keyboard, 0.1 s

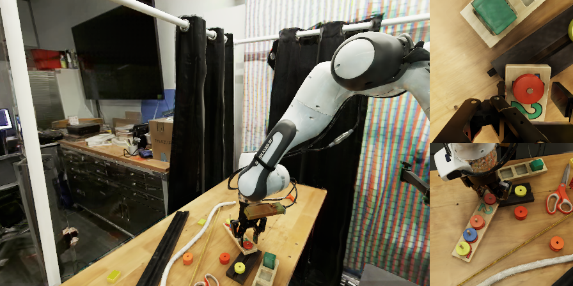R 109 551 659, -3 99 -12, -94 -7 -34, 52. Camera 597, -1 24 97, 100 3 0

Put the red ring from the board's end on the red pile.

> d1
